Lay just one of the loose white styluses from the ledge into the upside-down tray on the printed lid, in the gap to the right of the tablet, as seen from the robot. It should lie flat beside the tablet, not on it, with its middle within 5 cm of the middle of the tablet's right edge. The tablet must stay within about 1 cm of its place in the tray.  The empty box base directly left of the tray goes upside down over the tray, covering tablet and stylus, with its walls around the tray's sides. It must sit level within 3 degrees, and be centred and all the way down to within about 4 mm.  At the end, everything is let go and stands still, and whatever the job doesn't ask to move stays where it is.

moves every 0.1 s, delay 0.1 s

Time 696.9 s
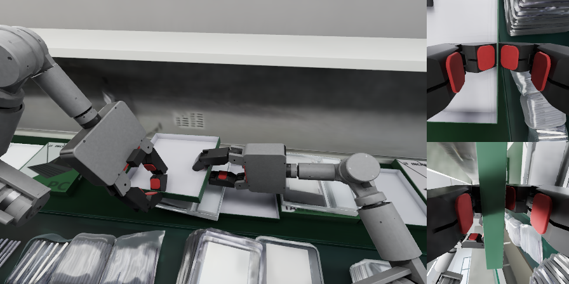C542 R483630365405521523521598496002e601628276 L459632340533594498473508404002e385579314 E500542

R497500501
hold
hold
hold
hold
L499498500500500500517
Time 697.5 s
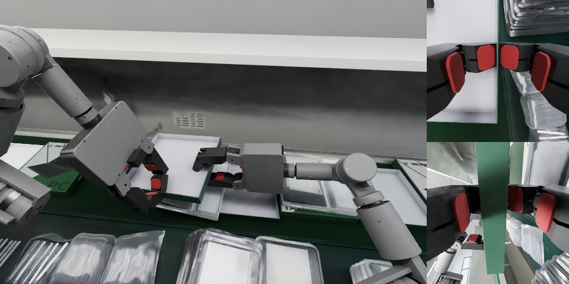C542 R482630365405521523521598496002e602627276 L459632339534594498472508404002e386579314 E500542

L498496500500500500517
L497495500500500500540
L498493500501501500530
L499494500500501500540
L499495500500501499538
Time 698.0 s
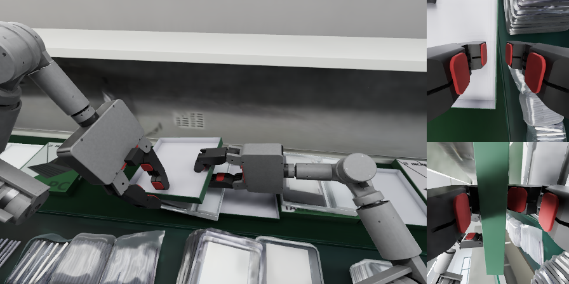C542 R482631365405521523521598496001e602627276 L457631339533595498474507404062e385577314 E500542

Re507499500 L494491500502501499518
Re508499500 L490486500503501500508
L480479503506501500517
L471474506508501500523
L460483516509501500505
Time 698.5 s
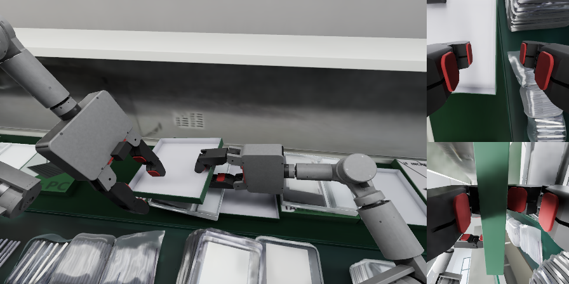C542 R482631365405522523521598495001e604627277 L451623340533594504473513405105e380575313 E500542

L454492525510501500500e458497486
L451497529510501500500e456500483
L450499530510500500500
L454502532509500500500
L454505534509500500500
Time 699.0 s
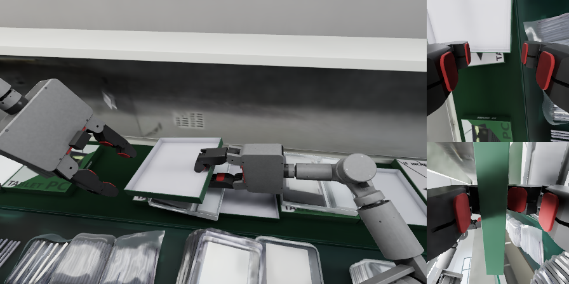C542 R482631366405521523521598495001e604627277 L426619354533592521473530408106e361575306 E500542

R500495501495501502500 L458511537508501500500
R501491502490502504500 L462516539507501500500
R502484503482504507500 L470518536505500500500
R502480504475506509500 L476518532504500500500
R502478505469506511500 L484513523503501500500
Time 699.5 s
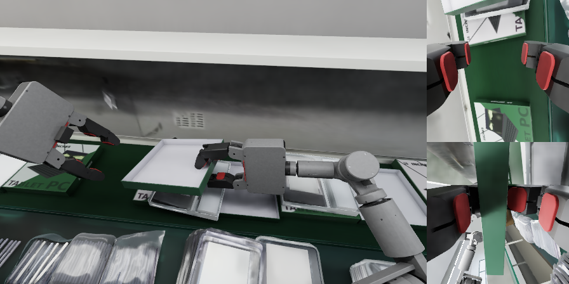C542 R483627366405520523513595473001e604626278 L406626373533589532474541413106e352581298 E500542

R502477505464506512500e502496507 L491508515
R502478506462507513500 L496503507
R503484506462507512500 L500500502
R503489506461506511500
R503492506461506511500
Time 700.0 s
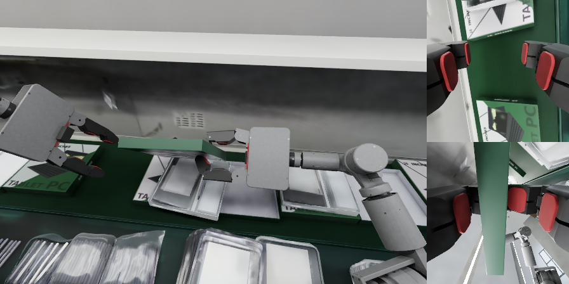C542 R484617369404515523489556418001e604625280 L402630379534588533474542413106e351582297 E500542

R502495505461506510500
R502498506461506509500
R503500506461507508500
R503502506461507508500
R502506506461507508500
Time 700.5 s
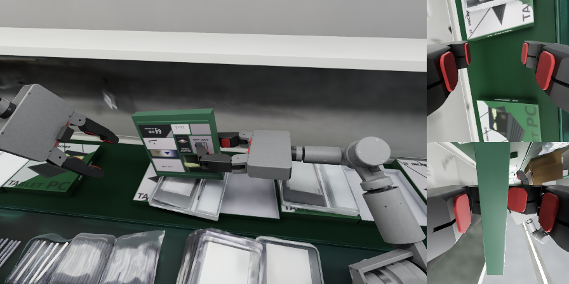C542 R485615372404516524474483405001e603623283 L402630379534588533474543413106e351582297 E500542

R502507506460507508500
R503510506462508506500
R503511506463508505500
R502513505465508505500
R502513505467508505500
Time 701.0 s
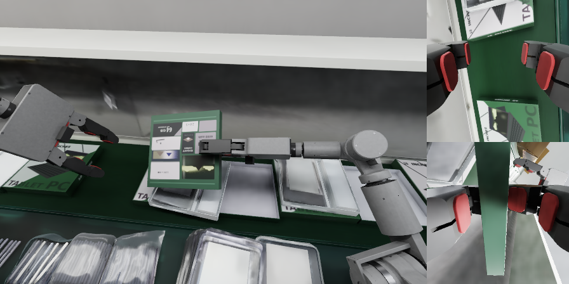C542 R487619376406522524468422446001e602621287 L402630379534588533474543414106e351582297 E500542

R502514505468508504500
R502514504470508503500
R502513504473507503500
R501513504475507503500
R501510503481506502500e504495505
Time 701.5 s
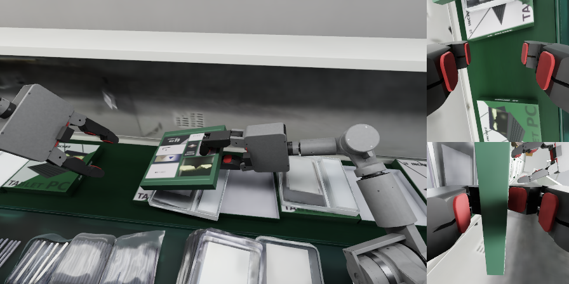C542 R488627378407530523470405502001e601618290 L402630379534588533474543414106e351582297 E500542

R501507502488504501500e506496504
R501503501494502500500
hold
hold
hold
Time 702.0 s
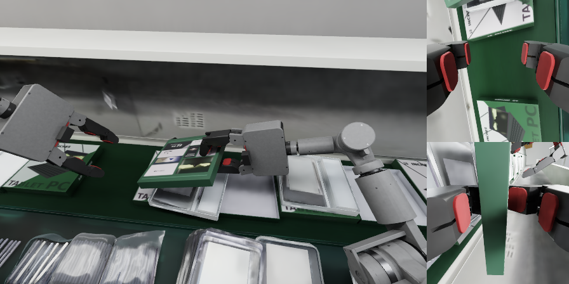C542 R488629379408532522472406519001e602617291 L402630379534588533474543414106e351582297 E500542

hold
R498507500
R496514499501501500500
R495518499502502500500
R495523498501502499500
R498522499
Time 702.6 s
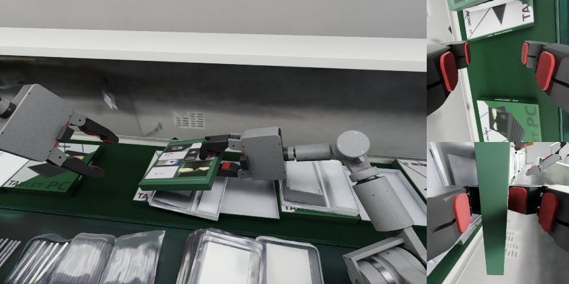C542 R487636379409532525471406518001e601620288 L402630379534588533474543414106e351582297 E500542

R500522500
R500514497
R500507493
R500502492e507504494
R500501492e508503494
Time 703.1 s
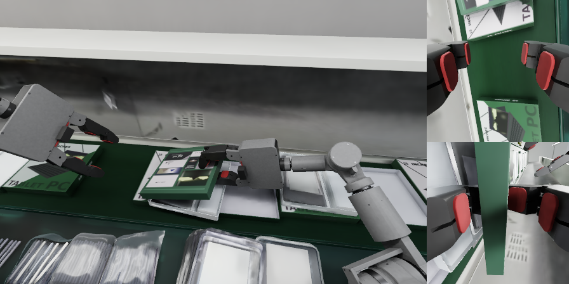C542 R486644377409533525471406518001e601623283 L402630379534588533474543414106e351582297 E500542

R500501492
R500502492501500500500
R501504494502499499500
R501506497503498499500
R501506498504498499500
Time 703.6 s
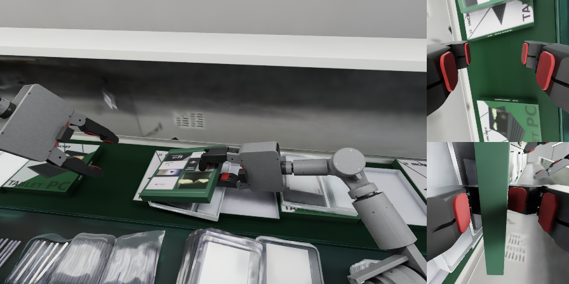C542 R487644374409532526471406514001e603625281 L402630379534588533474543414106e351582297 E500542

R501506497504499499500
R501506497503499499500
R502506498503499498500
R501503499
hold
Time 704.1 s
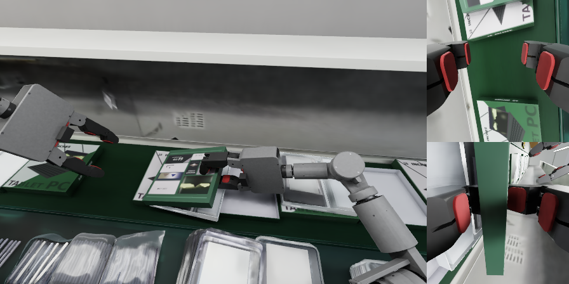C542 R487647373409533526468406507001e603626279 L402630379534588533474543414106e351582297 E500542

hold
hold
R502496498499500501517 L506503504501500501500
R504492498499500501517 L513506508
R504489499498500500538 L523511515501499502500
R504488500496500499519 L532515520501498503500
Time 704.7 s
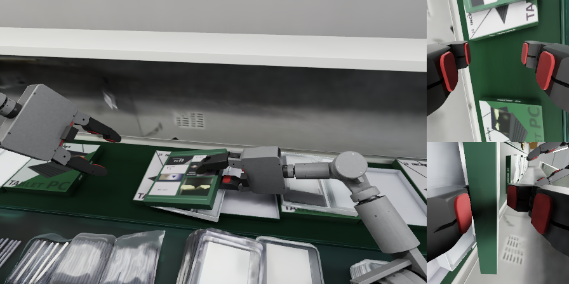C542 R488645372409533525468406509032e604625280 L405631382532588535473544414106e354583298 E500542

R505491503489503498533 L540518524501498503500
R505494506483505497537 L544519527501498503500
R506499509478508498534 L544521527501499503500
R508503510475510499540 L542520526501499503500
R510506508477511499515 L534525518501499503500
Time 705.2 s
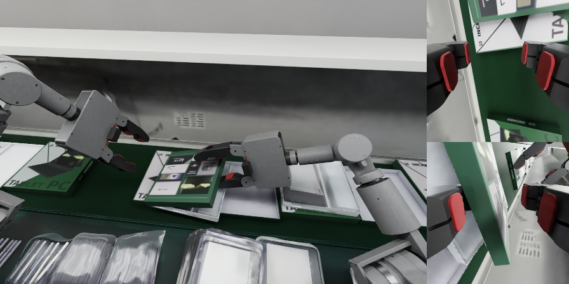C542 R491643375412543522468414540098e605620288 L427642395526589536473543414106e369586306 E500542

R510507506479510499511 L527528512
R510506502486507499500 L517529505
R511504498492504499500 L511529499
R512503496496502499500 L511518498
R511502496499500498500 L512508497
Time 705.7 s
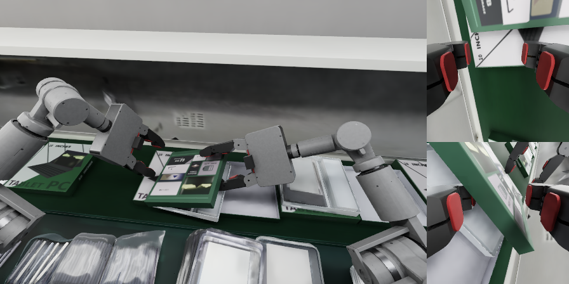C542 R496645376416550520474430566106e604615292 L438656399524590537473543414106e377591308 E500542

R510500496504497496500 L510502498
R509498495508495495500 L506500498
R505498493516489493500 L504500499
R502498492522485492500 L504500499
R502498491523484492500 L504500499
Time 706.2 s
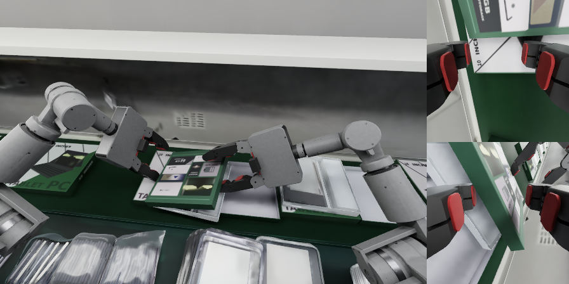C542 R500645372418554519461423550106e608615292 L442657398524589538473543414106e379592308 E500542

R504499490523484492500 L503500499
R505500491517488494500 L503500499
R506500493510492497500 L503500499
R506498496505496499500 L504499499
R506497498 L503499500
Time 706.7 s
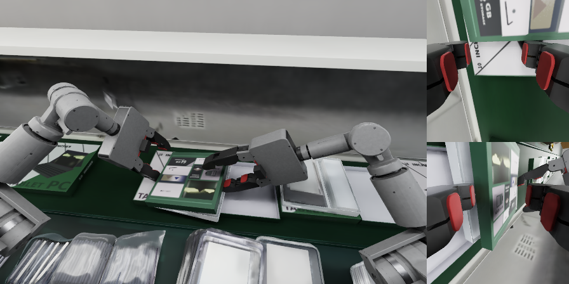C542 R502645368420557519445418515106e611616291 L443657398524589538473544414106e380592308 E500542

R508498498 L504500499
R511499498 L505500499
R514499497 L505500499
R515498496 L504500499
R513498497e503503496 L503500499
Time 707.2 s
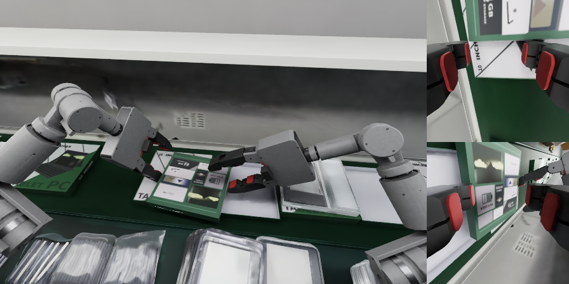C542 R508644367420557519445418514106e614616290 L445657398524589538473544414106e381592308 E500542

R512498497e502502497 L503499499
R508499499 L502499499
hold
hold
hold
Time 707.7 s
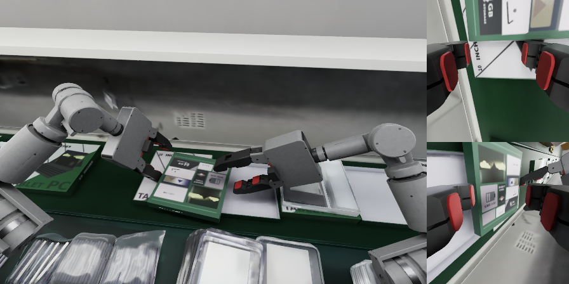C542 R512644366420557519445418514106e616617288 L445657397523590538473544414106e382592308 E500542

R505494496 L495497501
R511488492 L488493503
R521479486 L482482501
R529471481 L479473499
R532470479 L477463496
R531470480 L477456493
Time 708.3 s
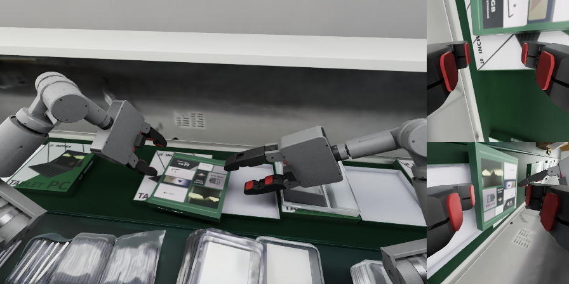C542 R522634359420557519445418514106e622616288 L440649396524590537473543414106e378588309 E500542

R522478485 L479460494
R514485490 L482466495
R507493496 L488476496
R502498499 L491483498
L495492499e504498502
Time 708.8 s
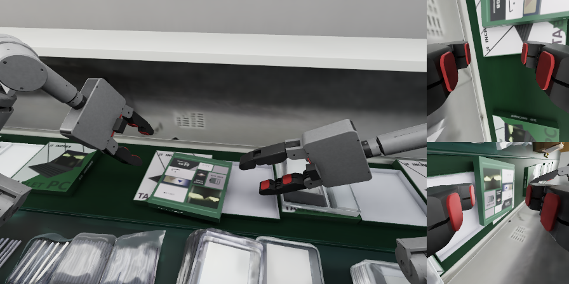C542 R531626353420557519445418514106e628613288 L431631394524590537473543414106e373579311 E500542

L498498500e506501501
hold
hold
hold
hold
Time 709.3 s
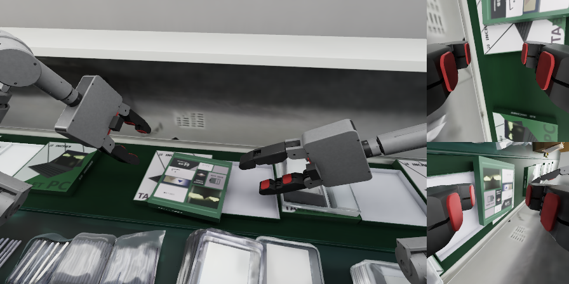C542 R531626353420557519445418514106e628613288 L429630394524590538473543414106e374578311 E500542

hold
hold
hold
hold
hold
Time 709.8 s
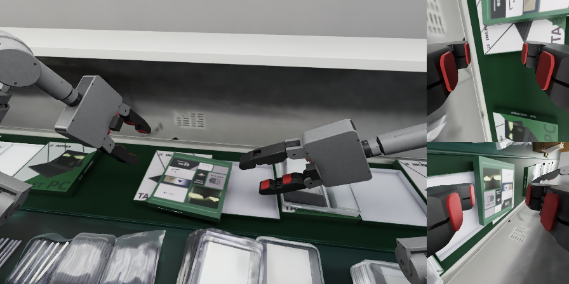C542 R531626353420557519445418514106e628613288 L429630394524590538473543414106e374578311 E500542

hold
hold
hold
hold
hold
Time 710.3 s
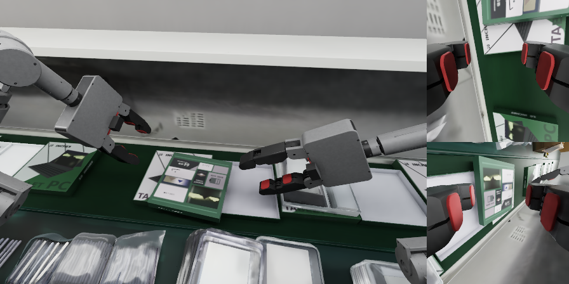C542 R531626353420557519445418514106e628613288 L429630394524590538473543414106e374578311 E500542

done
